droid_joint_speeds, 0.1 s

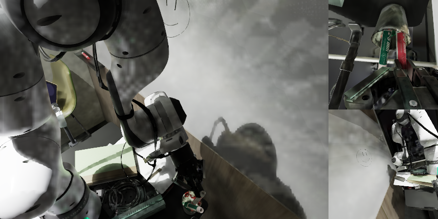R joints -24 12 10 -154 -82 126 153, 312 -237 107, -15 -75 -64, 99 -10 -11, 16. Camera 31 -362 757, 50 51 -70, 71 -70 0

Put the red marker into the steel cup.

[-0.01, 0.00, 0.01, 0.00, -0.01, 0.00, 0.00, 1.00]
